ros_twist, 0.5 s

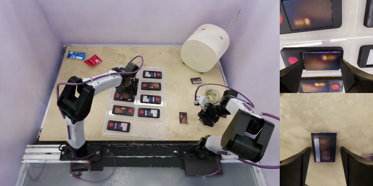R 184 -375 16, 20 28 -94, 82 -57 0, 57. L 337 80 38, 33 -4 -94, -14 -99 0, 69. Camera -111 11 859, 48 -1 -88, 0 -100 1

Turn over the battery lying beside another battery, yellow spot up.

right_twist: {linear: {x: 0.001, y: 0.002, z: 0.034}, angular: {x: 0.00, y: -0.01, z: 0.01}}
right_gripper: {position: 0.030}
left_twist: {linear: {x: 0.000, y: 0.000, z: 0.000}, angular: {x: 0.00, y: 0.00, z: 0.00}}
left_gripper: {position: 0.055}
